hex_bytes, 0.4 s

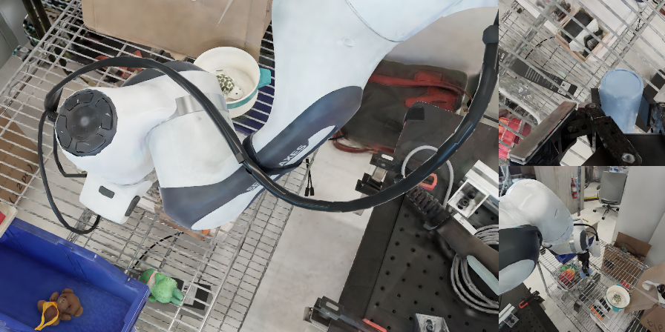R -131 788 387, 9 95 29, 95 -17 26, 42. Camera 848, 0 89 46, 100 0 0

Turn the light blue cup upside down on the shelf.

7F183A822907D5C857FA5
